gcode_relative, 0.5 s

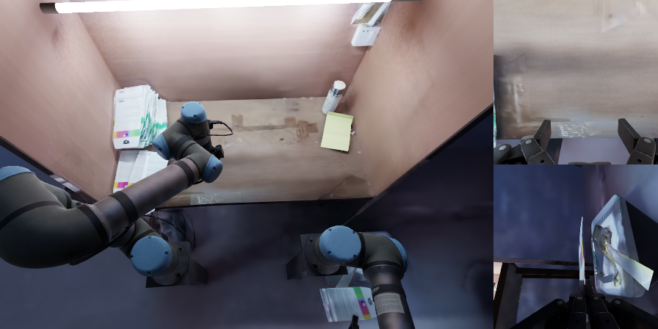R -246 -462 -230, 82 -50 -29, -34 0 -94, 2. L 370 144 151, 0 -1 -100, 0 -100 1, 88. Camera -141 9 1068, 47 -3 -88, -6 -100 0

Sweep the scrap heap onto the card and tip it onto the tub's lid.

T1 G91 G1 X-2.9 Y133.3 Z40.3 A0.0 B-6.5 C0.1 S0.0
